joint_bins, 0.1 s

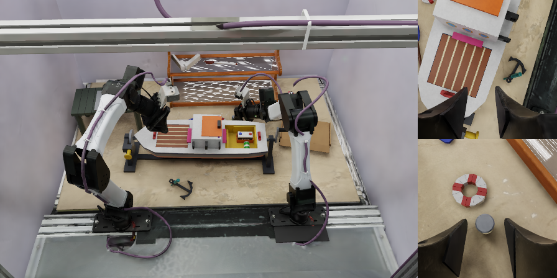R joints 9 121 66 18 -45 -27, 470 -120 33, 44 79 -43, 87 -49 0, 52. L joints -17 72 81 -69 37 45, 227 149 259, 19 -69 -70, -96 -28 1, 36. Camera -638 29 1172, 66 -2 -75, -4 -100 0

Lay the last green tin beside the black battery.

128 128 128 128 128 128 153 128 128 128 128 128 128 106
